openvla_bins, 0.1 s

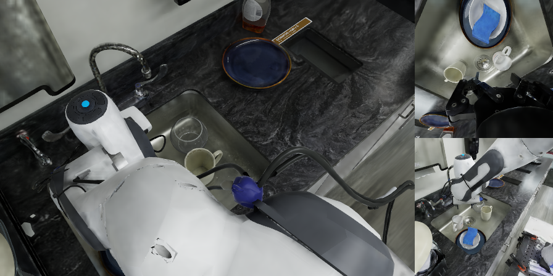R -205 73 867, -2 37 93, -100 -9 1, 87. Camera 855, 0 -51 -86

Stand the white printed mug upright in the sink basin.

128 128 128 128 128 128 255
